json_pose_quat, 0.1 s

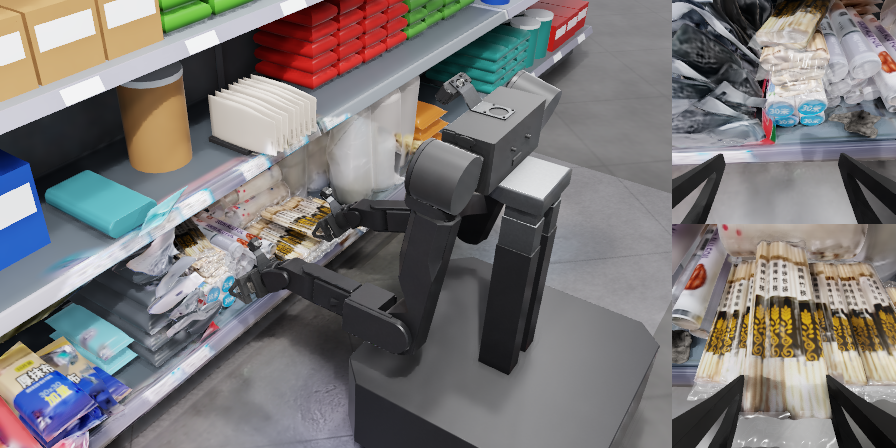R 636 -99 119, 78 2 -63, 2 -100 -2, 68. L 605 266 168, 84 6 -54, 0 -99 -13, 99. Base. Camera -411 1288 1325, 48 -67 -56, -81 -58 0
{"right": {"position": [0.636, -0.099, 0.119], "rotation": [0.012, -0.902, -0.004, -0.433], "gripper": 0.068}, "left": {"position": [0.605, 0.266, 0.168], "rotation": [0.054, -0.877, 0.032, -0.476], "gripper": 0.099}, "base": [0.000, 0.000, 0.000]}

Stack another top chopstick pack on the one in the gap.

{"right": {"position": [0.638, -0.160, 0.121], "rotation": [0.006, -0.896, -0.008, -0.444], "gripper": 0.026}, "left": {"rotation": [0.054, -0.877, 0.031, -0.476]}}
